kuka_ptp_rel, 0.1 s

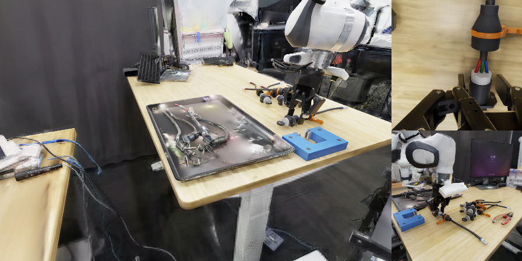R joints 3 22 -21 -133 35 147 -125, 482 -151 19, 5 17 -98, -96 27 0, 44. Camera 206 534 346, 66 -58 -48, -67 -74 -3

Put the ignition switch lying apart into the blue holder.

GRIP(4.3)
